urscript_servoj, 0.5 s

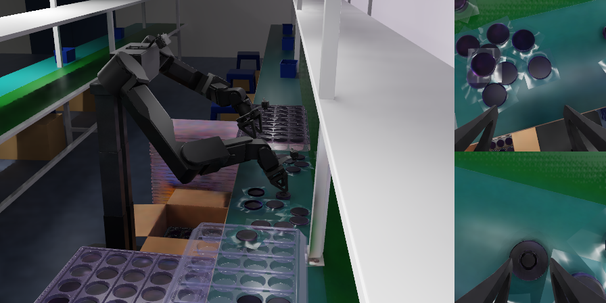R joints -44 23 63 -80 -51 -32 57, 544 -117 44, 48 13 -87, 27 -96 0, 43. L joints 48 -41 -70 118 51 54 -69, 433 159 153, 49 -14 -86, -26 -97 1, 75. Camera 518 -1829 799, -10 93 -34, 99 10 0
servoj([-0.7752, 0.4083, 1.1032, -1.3889, -0.8891, -0.5582, 0.9867]) # right
rq_move(146) # right
servoj([0.8394, -0.7146, -1.2189, 2.0515, 0.8935, 0.9467, -1.1998]) # left
rq_move(64) # left

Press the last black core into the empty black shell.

servoj([-0.7652, 0.3935, 1.1077, -1.3592, -0.8901, -0.5481, 0.9569]) # right
rq_move(142) # right
servoj([0.8405, -0.7153, -1.2211, 2.0517, 0.8935, 0.9474, -1.1989]) # left
rq_move(62) # left
